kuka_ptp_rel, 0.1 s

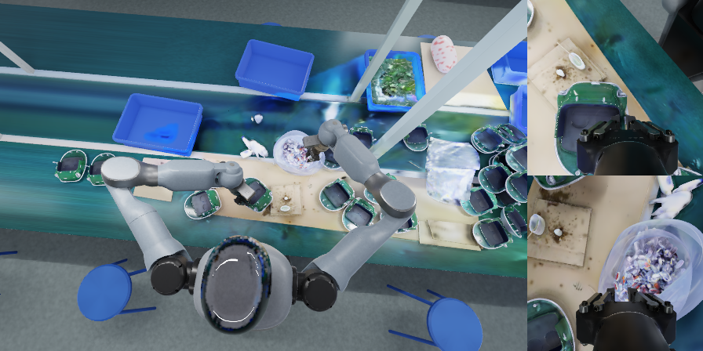R joints -141 -48 94 76 23 -11 -67, 551 -229 124, 0 13 -99, 96 28 4, 22. L joints 142 51 -96 -116 -28 32 56, 301 38 110, -15 -20 -97, -81 59 1, 12. Camera 74 -39 1262, 31 2 -95, 9 -100 1

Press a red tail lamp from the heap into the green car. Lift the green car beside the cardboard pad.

R: PTP_REL {A1 -0.01, A2 -0.10, A3 -0.91, A4 0.82, A5 -3.09, A6 1.65, A7 2.02}
R: GRIP(22.0)
L: GRIP(0.0)
